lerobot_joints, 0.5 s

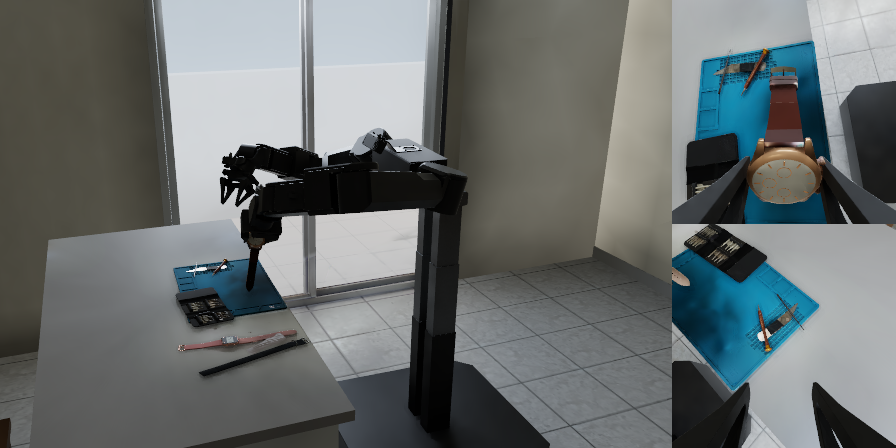R joints -49 58 34 -107 -79 8 69, 572 -250 170, 50 49 -71, 70 -72 0, 49. L joints 106 -34 -113 94 80 -33 -26, 561 35 153, 9 -63 -77, -98 7 -17, 50. Torso joints 120. Base. Camera 898 1686 805, -30 -89 -34, -95 32 0
{"right_j1.pos": -48.7, "right_j2.pos": 58.4, "right_j3.pos": 34.0, "right_j4.pos": -107.3, "right_j5.pos": -78.6, "right_j6.pos": 7.9, "right_j7.pos": 68.8, "right_grip.pos": 49, "left_j1.pos": 106.1, "left_j2.pos": -33.8, "left_j3.pos": -113.5, "left_j4.pos": 93.6, "left_j5.pos": 80.2, "left_j6.pos": -33.3, "left_j7.pos": -26.4, "left_grip.pos": 50, "t1.pos": 120.0, "forward.pos": 0.0, "left.pos": 0.0, "turn_left.pos": 0.0}

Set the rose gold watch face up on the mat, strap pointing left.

{"right_j1.pos": -49.8, "right_j2.pos": 58.9, "right_j3.pos": 35.8, "right_j4.pos": -107.6, "right_j5.pos": -79.1, "right_j6.pos": 7.9, "right_j7.pos": 68.0, "right_grip.pos": 50, "left_j1.pos": 100.0, "left_j2.pos": -25.1, "left_j3.pos": -112.5, "left_j4.pos": 88.7, "left_j5.pos": 89.6, "left_j6.pos": -27.4, "left_j7.pos": -33.2, "left_grip.pos": 44, "t1.pos": 120.0, "forward.pos": 0.0, "left.pos": 0.0, "turn_left.pos": 0.0}
